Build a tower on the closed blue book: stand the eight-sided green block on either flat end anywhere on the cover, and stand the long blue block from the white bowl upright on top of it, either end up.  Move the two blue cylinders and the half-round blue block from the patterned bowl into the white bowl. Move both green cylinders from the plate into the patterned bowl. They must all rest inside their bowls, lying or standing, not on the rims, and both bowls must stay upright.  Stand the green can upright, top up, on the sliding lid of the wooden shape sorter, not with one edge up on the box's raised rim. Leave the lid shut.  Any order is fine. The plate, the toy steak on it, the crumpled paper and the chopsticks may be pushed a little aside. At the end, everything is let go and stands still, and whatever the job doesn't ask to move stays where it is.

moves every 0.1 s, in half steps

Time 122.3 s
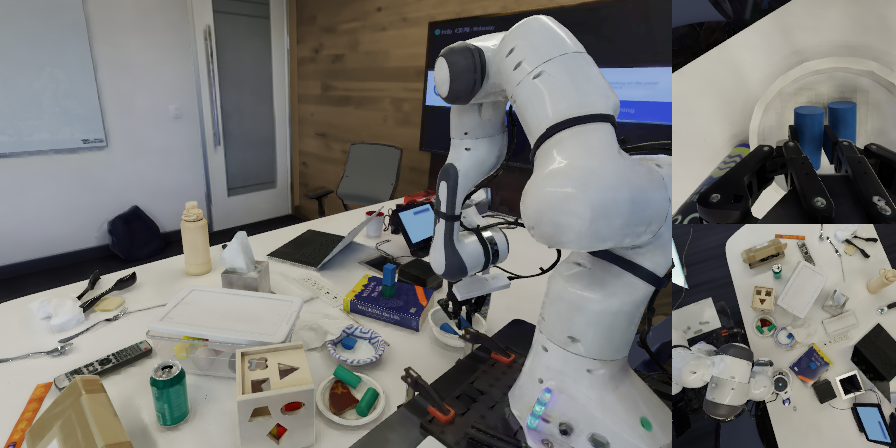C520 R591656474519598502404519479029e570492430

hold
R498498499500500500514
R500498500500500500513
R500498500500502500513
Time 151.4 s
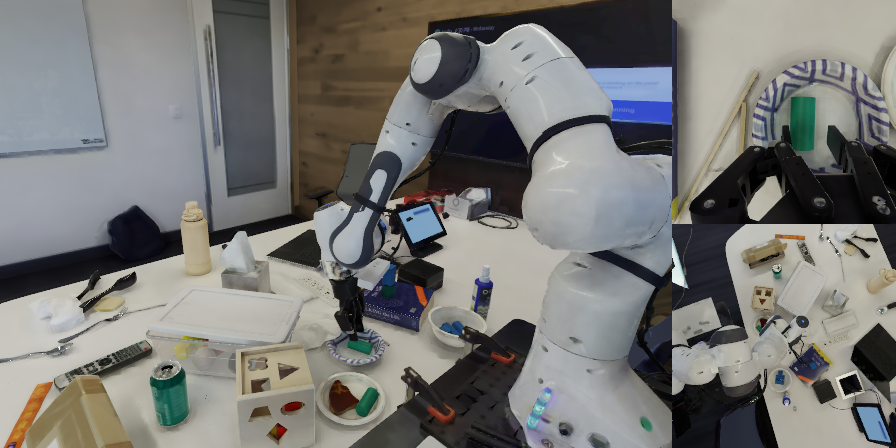C520 R518654458525596489462500408042e557495427

R509448436492456512507
R509470436492452514505
R507486440490450514500
R506492443490448514500
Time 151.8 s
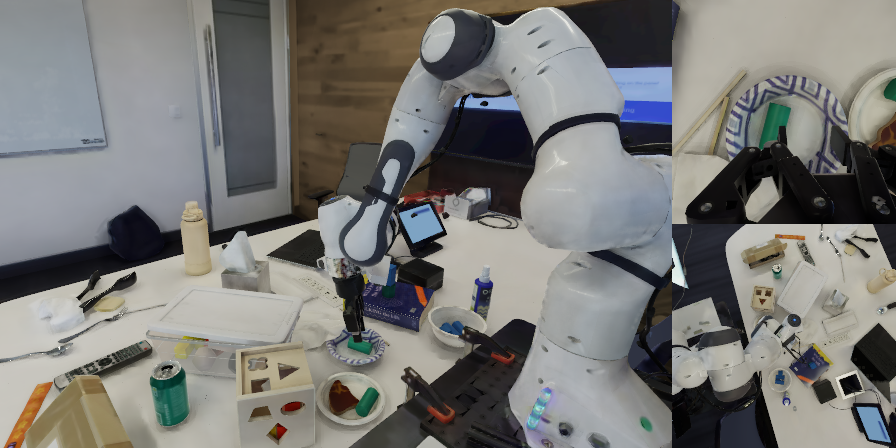C520 R519649450522597491485494401048e560488424

R503494449489448516500
R500494452487448515500
R498492456488448513500
R497492460488448513500
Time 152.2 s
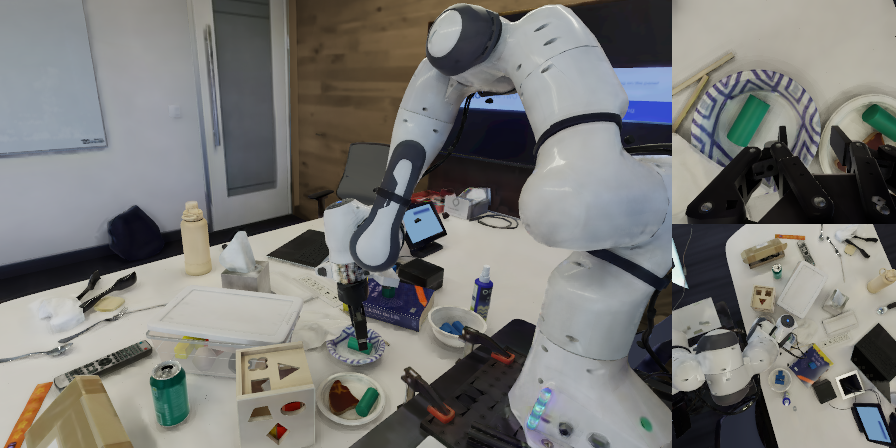C520 R519649443519598490512488401047e562487424

R497492460488448513500
R497492460486448511500
R497492460486448511500
R495492461486448511500
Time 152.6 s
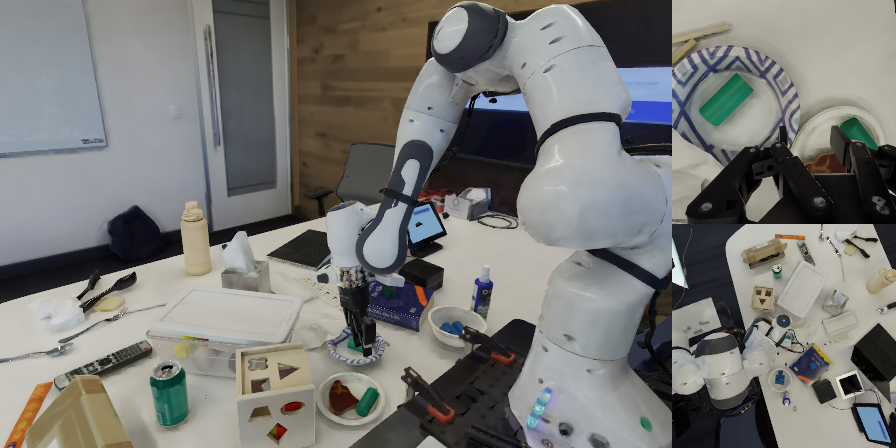C520 R520649436518598489538482409047e565486424

R497492462485448508500
R497492460485448508500
R497492460484448506500
R500494456485448502500
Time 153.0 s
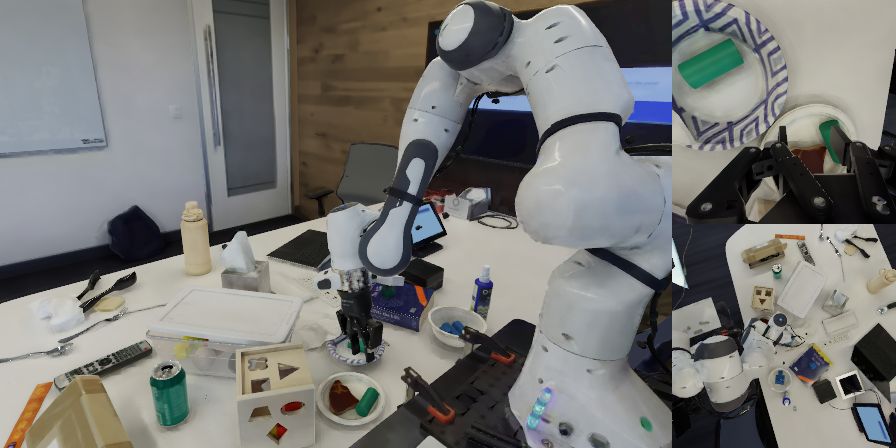C520 R520649430517597486561478424047e566486425

R500496456485448502500
R500498452484448499500
R499498454484452499500
R498500464488462499500
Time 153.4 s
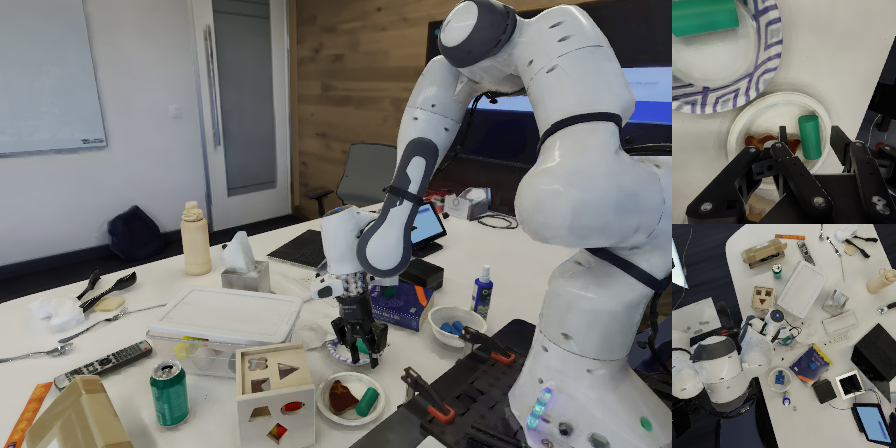C520 R520648423521596484578473444047e566486425

R499510475492474500500
R499518481494484500500
R501522484494488500500
R498524485494490500500
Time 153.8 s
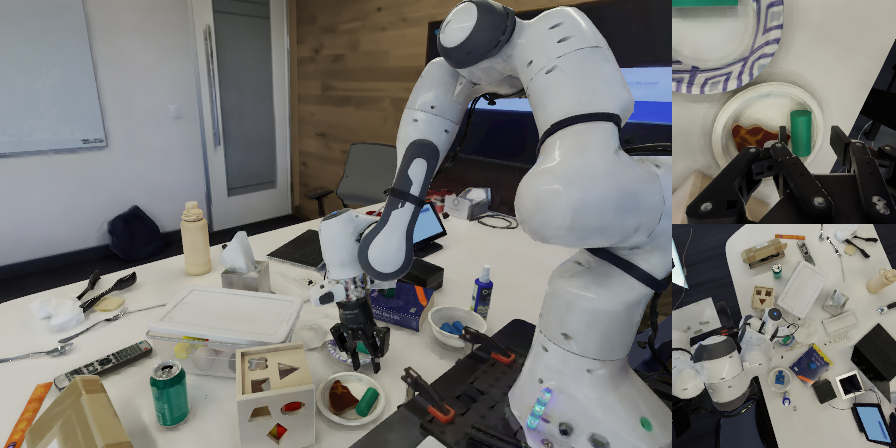C520 R521649419523596483583472451047e566487425

R500526487496492499500
R498526491496492499500
R498526491496492499500
R493522496498494499500
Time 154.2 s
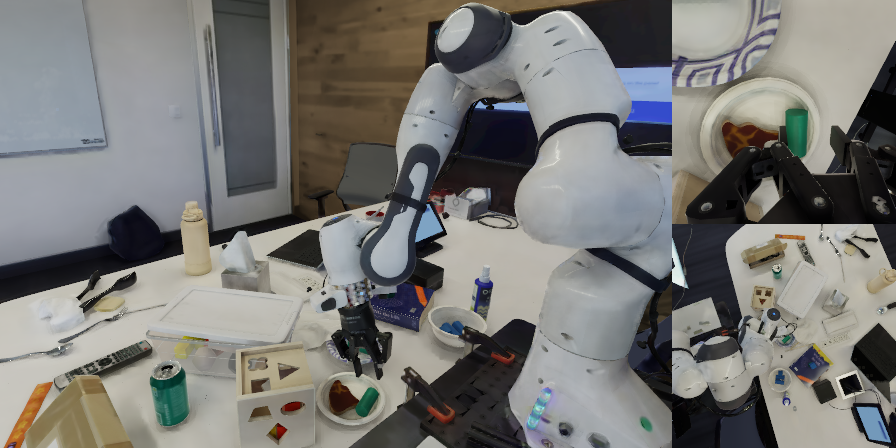C520 R522651417524596483584471454047e566488426

R492518500
R489514503
R488512507
R488512507
R488512507
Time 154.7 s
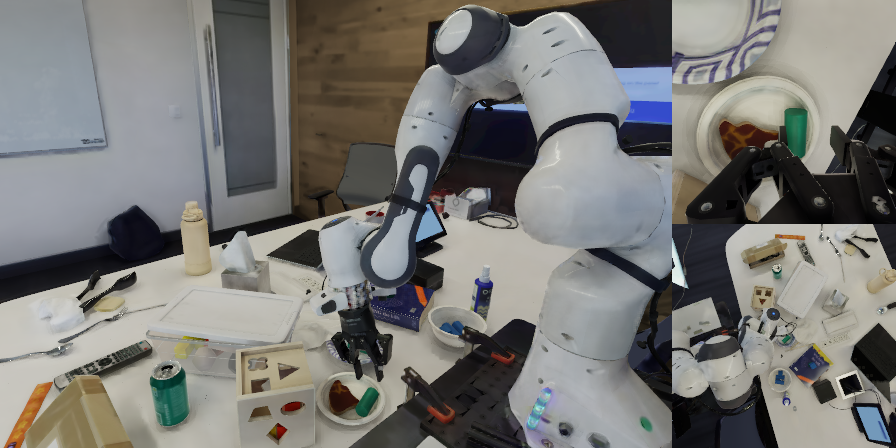C520 R522652417524595483585470455047e565489426

R490512505
R493510504
R496506501
hold
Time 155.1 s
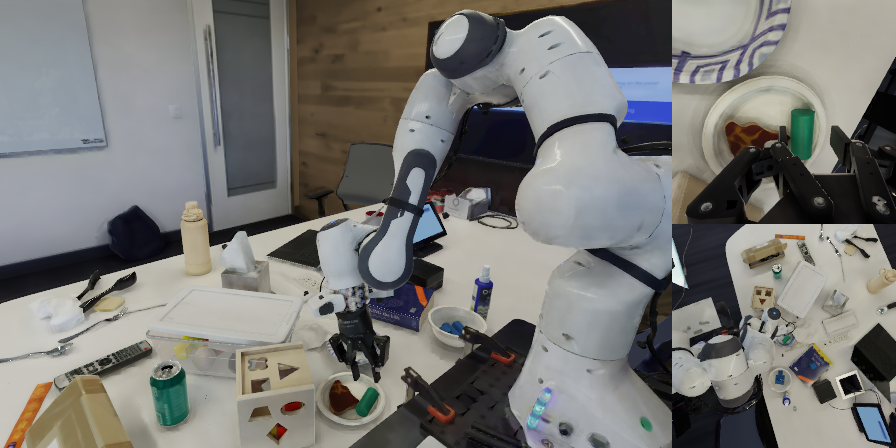C520 R521653417524596483585471456047e564491427

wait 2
R502496501
R502496501
R502496501
R502496501
R502496501
R502496501
R502496501
R505512497500500500492
R507526496500500500492
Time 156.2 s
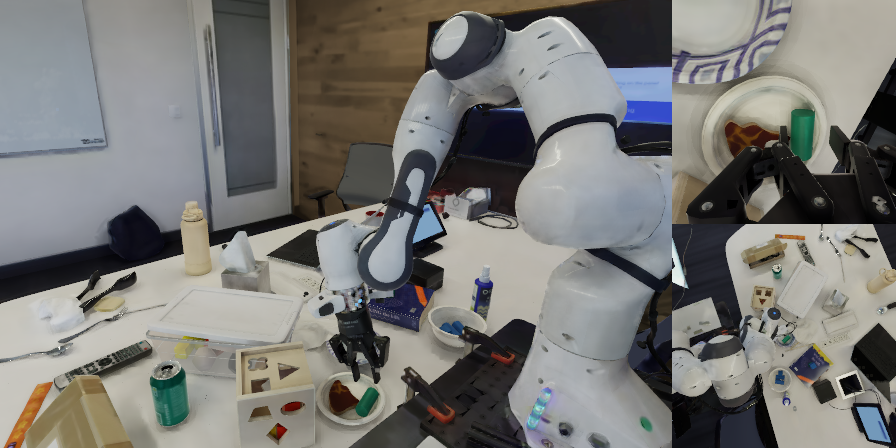C520 R521653417524595483585470456043e564491428

R510534495500502500494
R507540492
R499540489
R493538489499506504500
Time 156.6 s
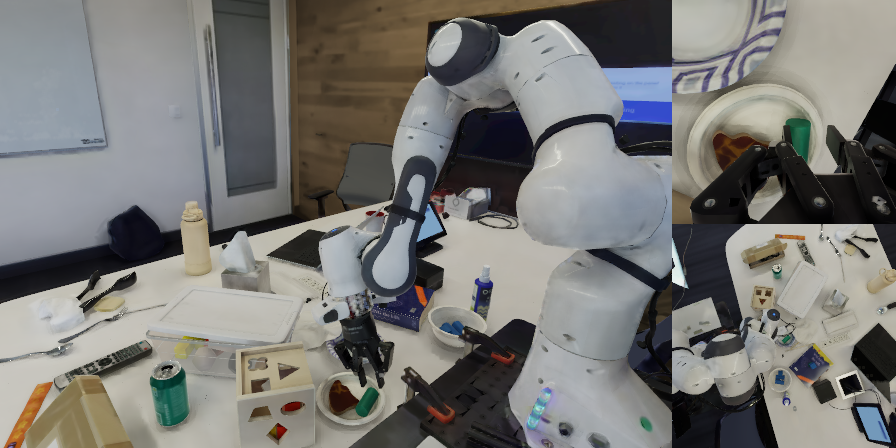C520 R524657417527595483585469458040e563493428

R491536489501506504500
R490534491501508504500
R491532489501508504500
R490530491501508504500
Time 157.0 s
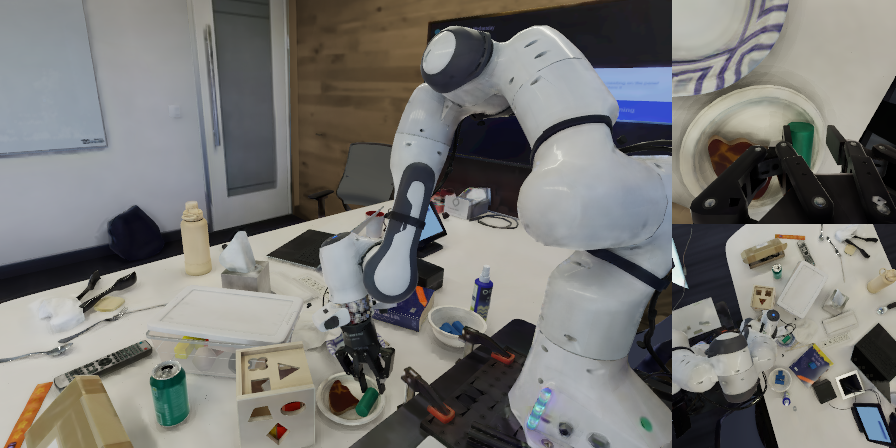C520 R525660417527595483585469458040e561496429

R490524493500508506500
R490518493500508506500
R490514493501508504500
R490512493501508504500
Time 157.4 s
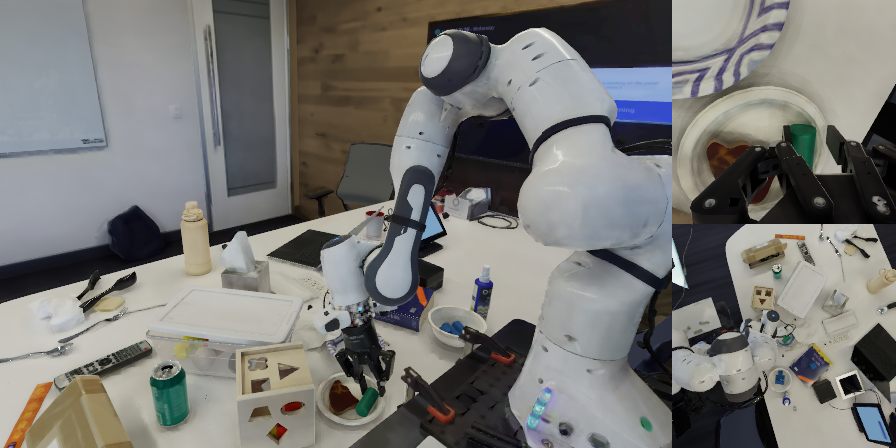C520 R525661416526595483585469458040e561497430

R490512493501506504500
R490512493501506504500
R492512493499506504500
R493508496
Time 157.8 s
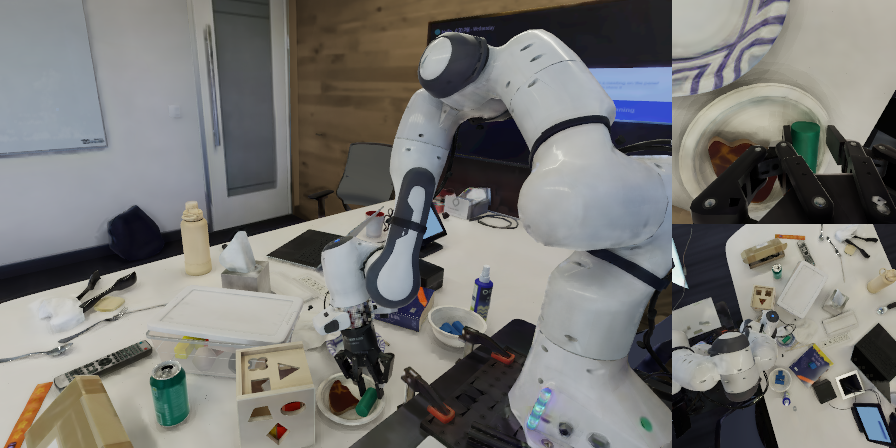C520 R524662416524595483585470456040e561497430

R496506499
hold
hold
hold
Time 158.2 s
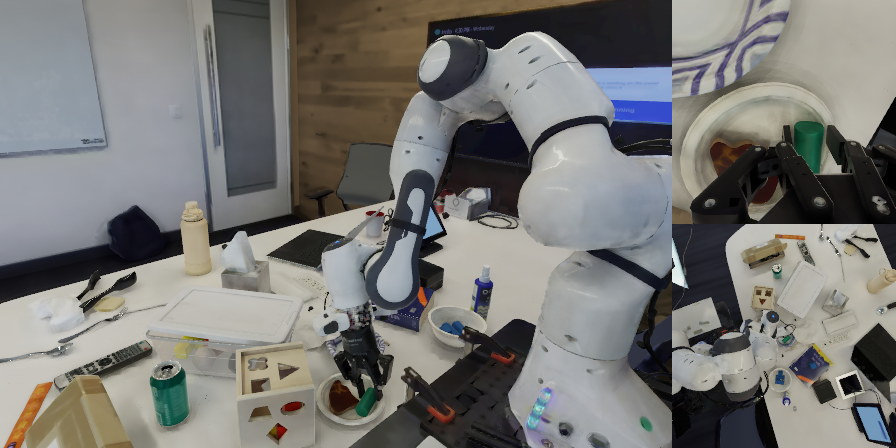C520 R523663416524595482584471455040e561498430

hold
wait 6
R500496500500500500461
R500496500500500500461
R500496500500500500463
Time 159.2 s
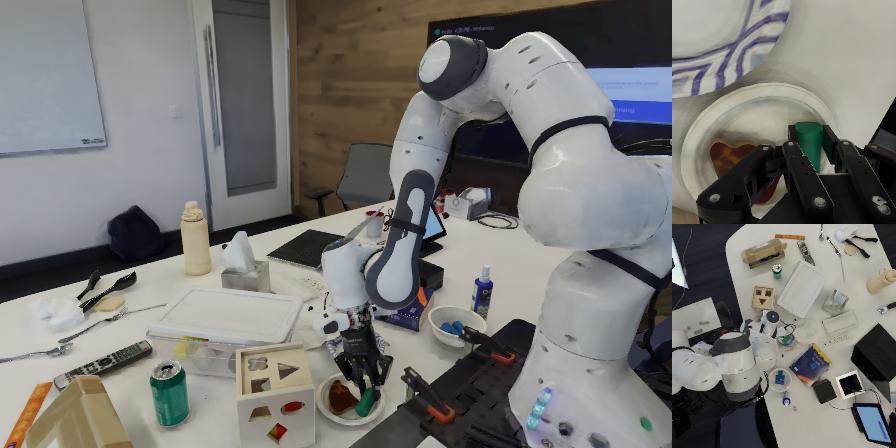C520 R523663416524595482584471455029e561498430

R500496500500500500472
R500496500500500500472
R500498500500500500472
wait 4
R493470508
R488442519
R487432536503512503490
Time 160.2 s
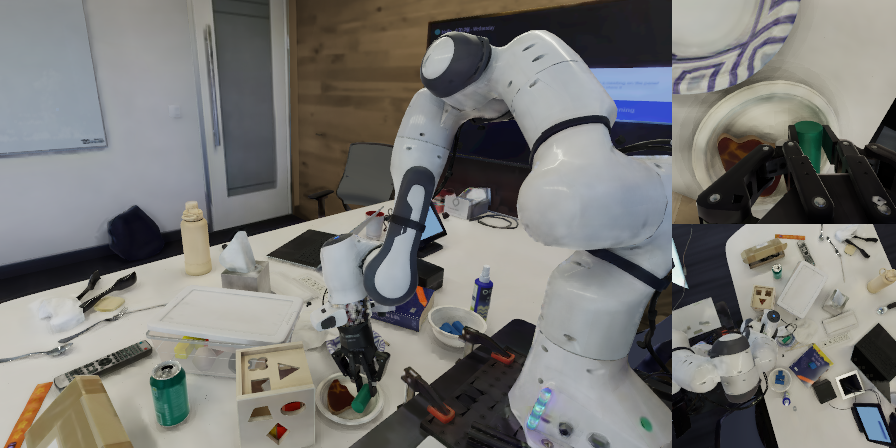C520 R521661417522596482584472454029e562497430

R497430547505526504490
R507444548507536506490
R508458542508544509490
R505470533509550511490
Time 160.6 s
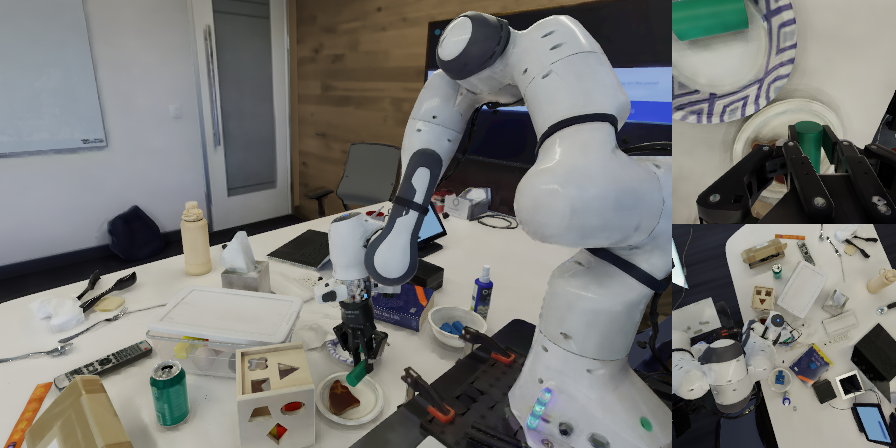C520 R520652426514598484576479439029e568490428

R504478530511552512490
R504482528512554510490
R504482530514554510490
R501480532514554508490
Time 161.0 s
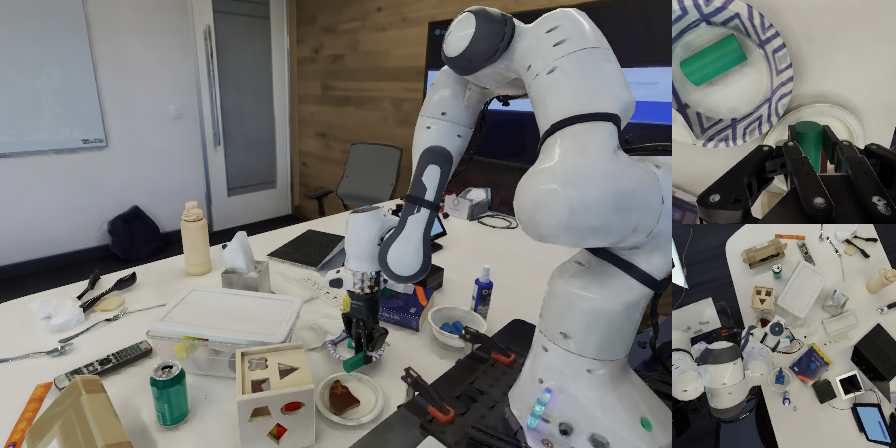C520 R519650432502599487558488419029e570487427

R501480534517552507490
R498478535518552503490
R498478535520550502490
R497478537520550502490
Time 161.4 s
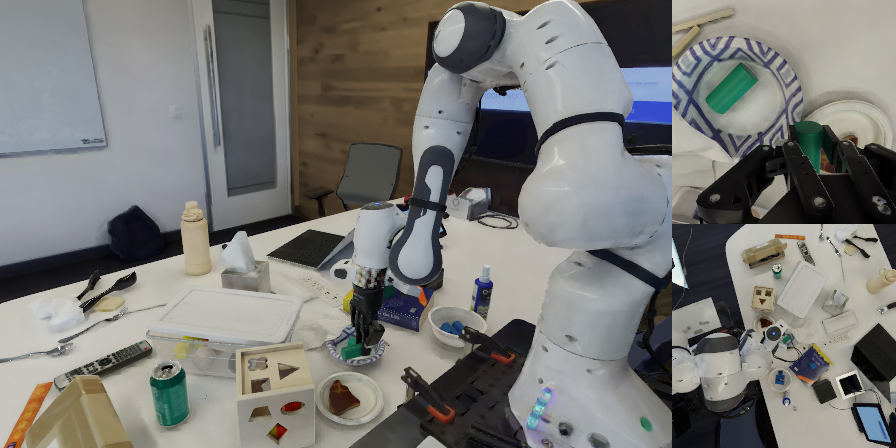C520 R519649437496600495534497406029e564485423

R497480537520550502490
R499482539521550500490
R500486542521550500490
R500494544521550498490
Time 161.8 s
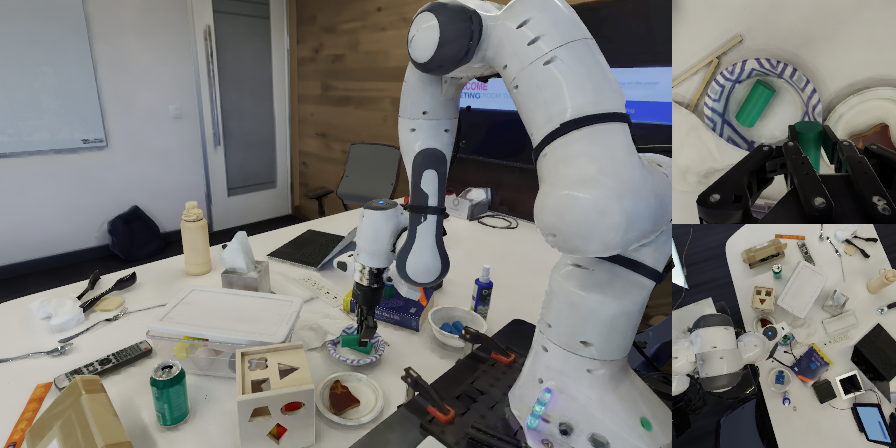C520 R519647443495600506509507401029e551483415

R497502545520552497490
R498526541520552496490
R500544535518546495490
R503550526514534496490
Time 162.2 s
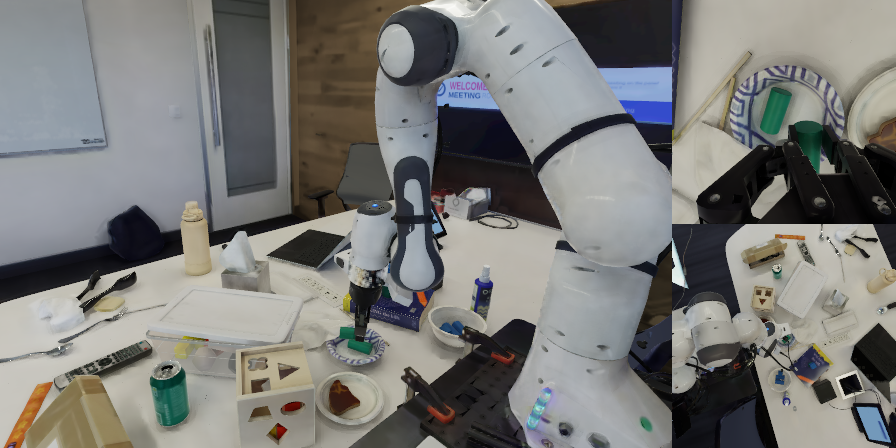C520 R518647448499599516484515402029e539485406

R502554521509520497490
R501550523507510498490
R503546526505506497490
R503540526505504497490
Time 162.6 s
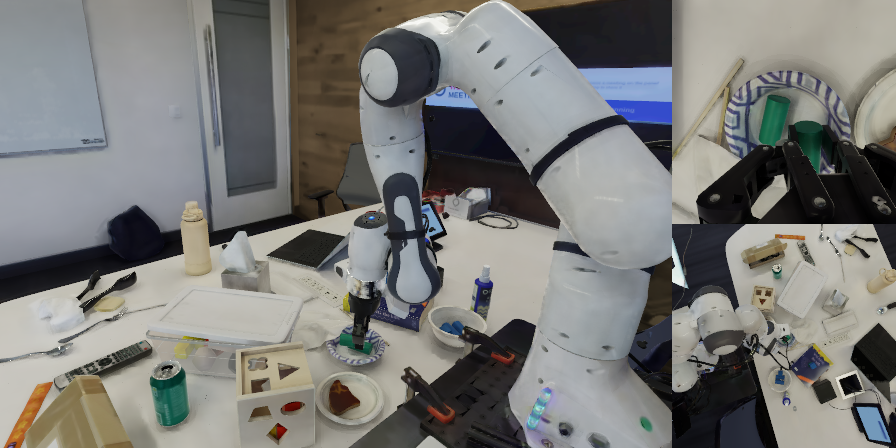C520 R519653448500598517479517404029e532491404

R500536523
R498534520
R499534518
R499534516
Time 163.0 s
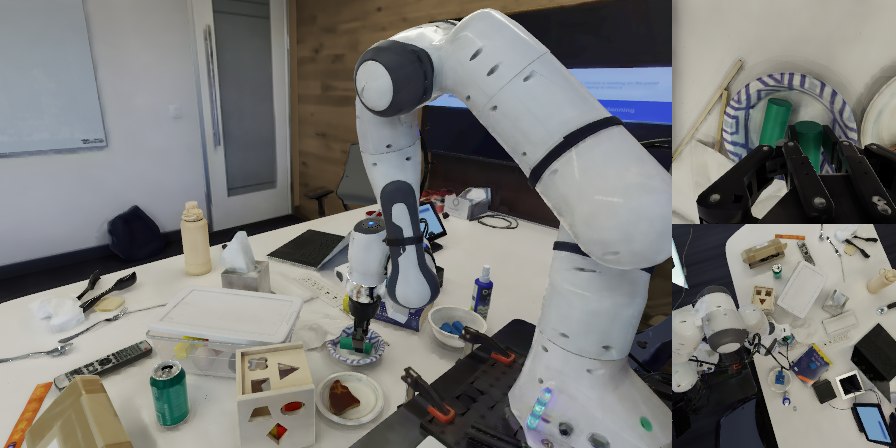C520 R519656449500598518479517404029e530494405

R497528516
R497522516
R497518516
R498514514
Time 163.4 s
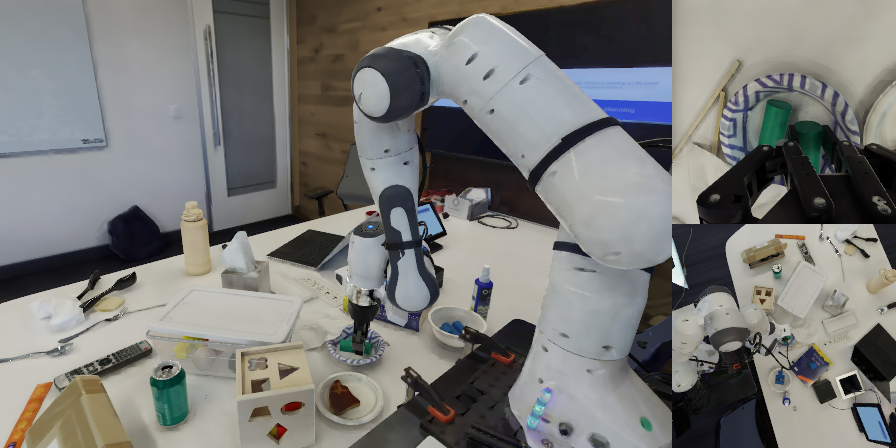C520 R519657449501598518479517404029e529496405

R500514515
R499512510
R500510508
R501506504
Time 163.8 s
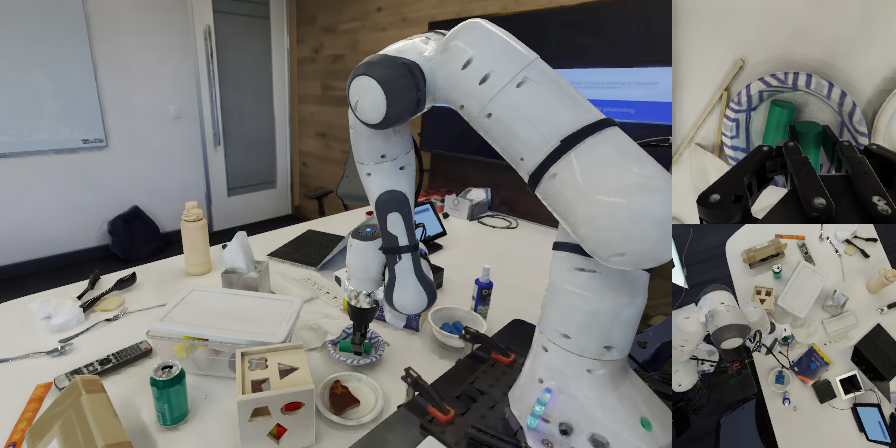C520 R518659451501598519478519404029e528498404

hold
hold
hold
hold
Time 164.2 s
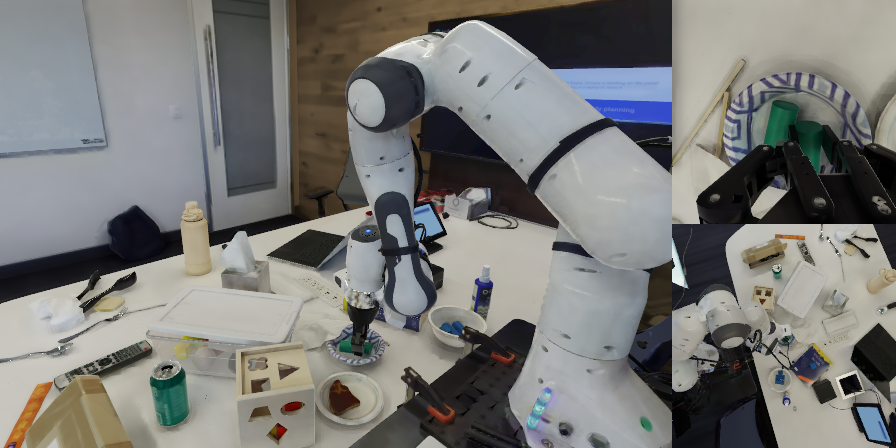C520 R519659451502598520478520404029e527499404

hold
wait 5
R501496498498500501514
R501496498498500499512
R501496498498500499512
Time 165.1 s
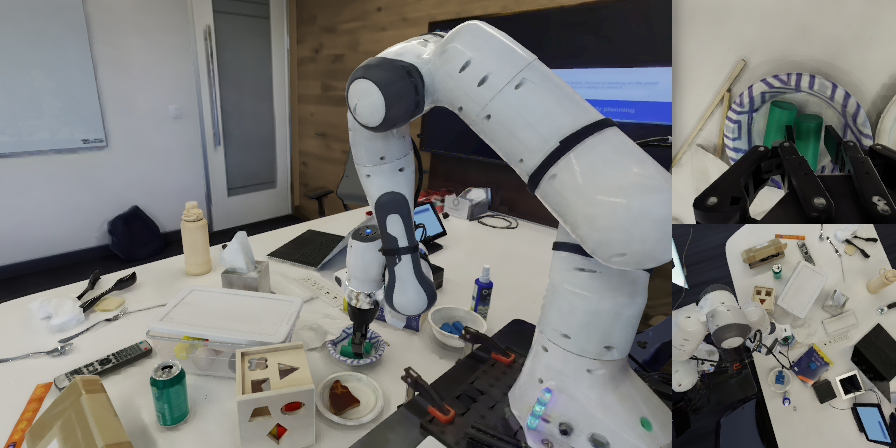C520 R519659451502598520478520404038e527499405

R499496498498500499505
R499498496
hold
hold
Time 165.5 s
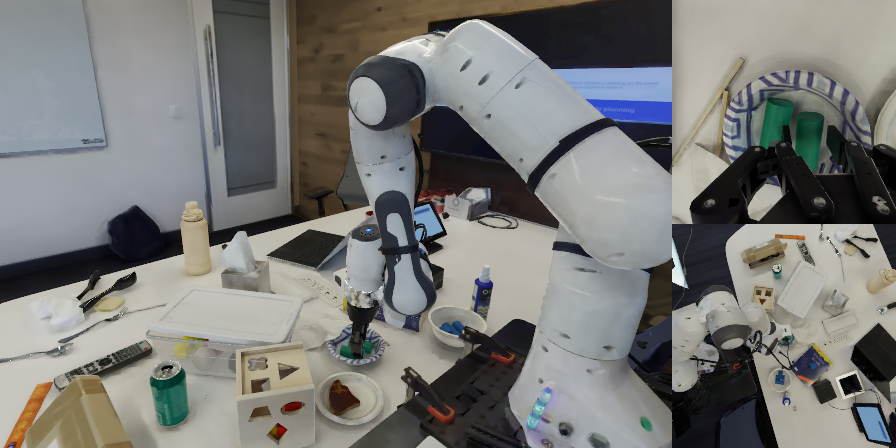C520 R518659451501598519477519404041e528498405

R504498499
R504498499
hold
hold
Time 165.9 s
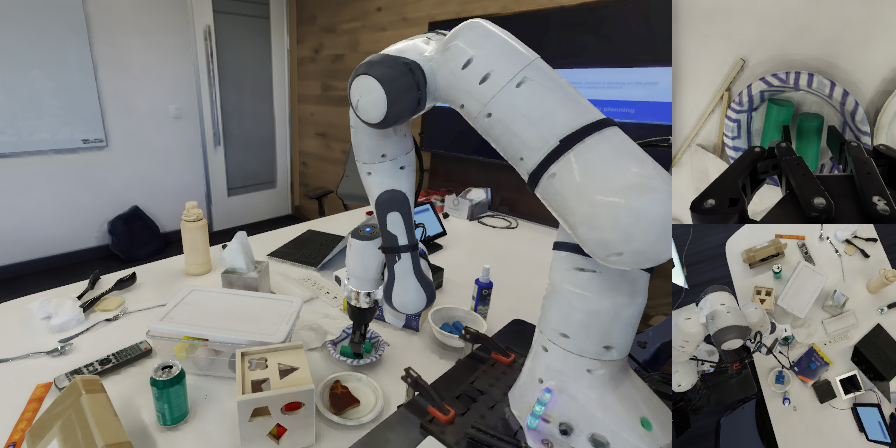C520 R518659451502598519477519404041e529497405

R502472499
R502442499
R497400497
R492366493499498502500
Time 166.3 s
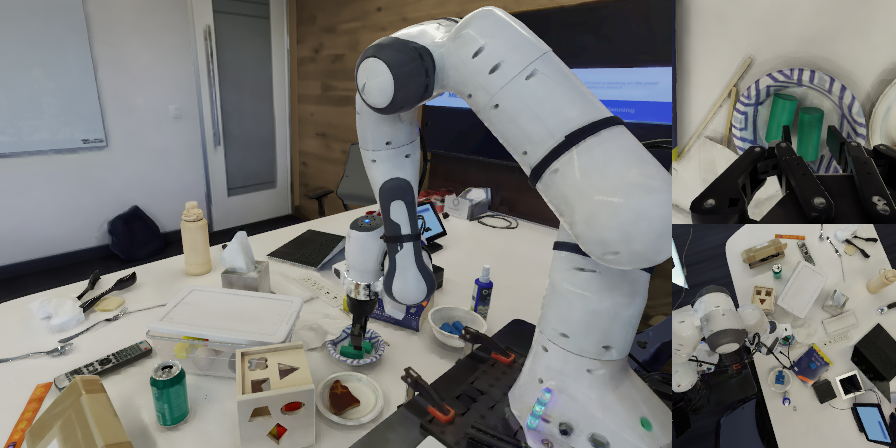C520 R518652451502598519478519404041e533491404

R472350481498492501500
R457348469498486501500
R445376461496484501540
R438406455496484501540
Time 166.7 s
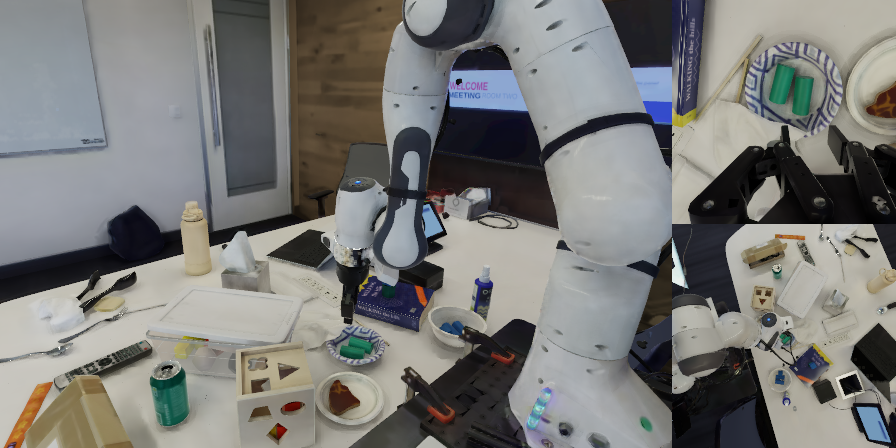C520 R510632449500598518484518403047e548473401

R455446462496488501540
R449474460494490500536
R440490457494488500527
R426500455492488500518
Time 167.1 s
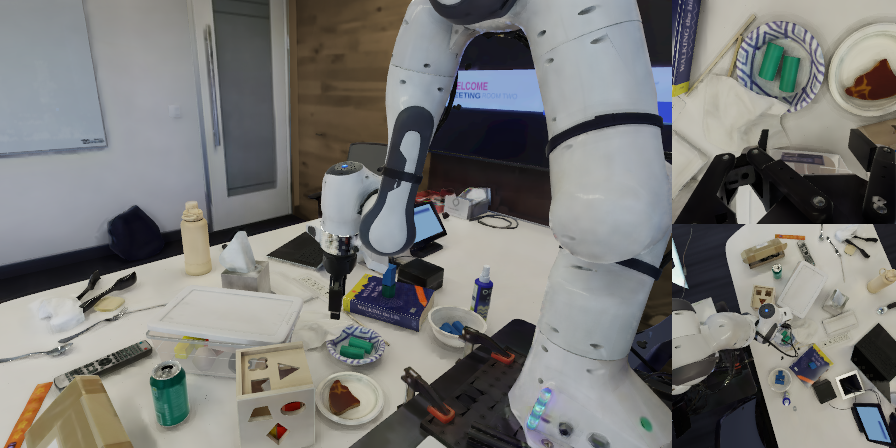C520 R502625443499599517492517402084e553468397

R415504456492486500509
R409508461494486500500
R407512462493484502500
R405518462491484502500
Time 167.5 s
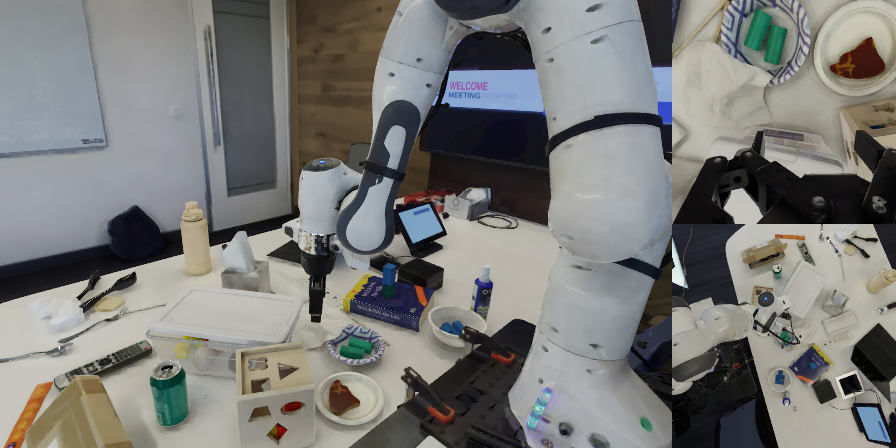C520 R491623436498599515501515401088e552468396

R404524459490484499500
R402528458490484499500
R400530458490484499500
R398532457489484501500
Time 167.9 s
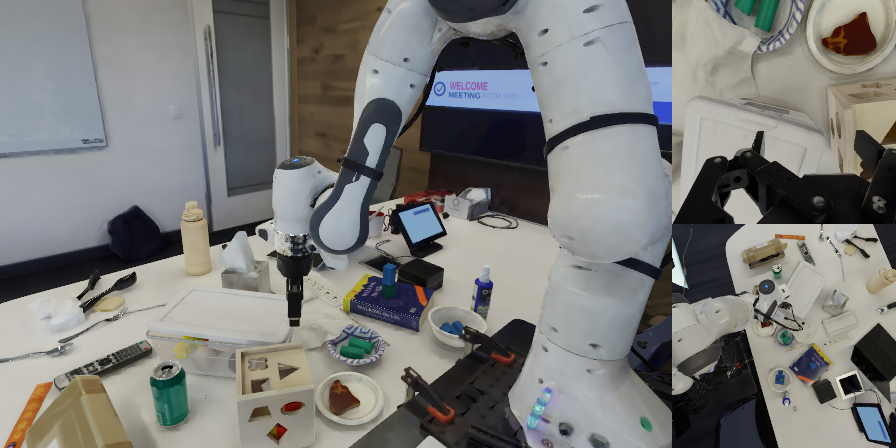C520 R479622430498599513511513401088e548470396

R397534455489484501500
R397534453488484499500
R395534452488484499500
R394534450488486499500
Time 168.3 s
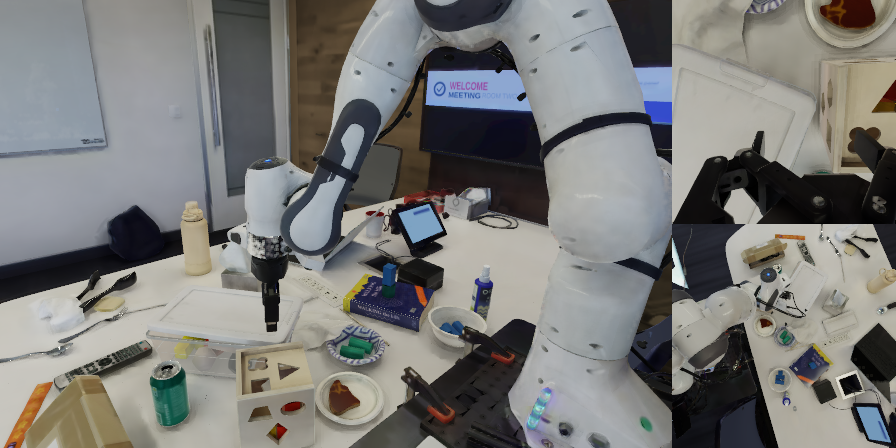C520 R468622426498599510520511403088e545473397

R394534448488486499500
R395536446488486499500
R393536445488484499500
R393538445488484499500
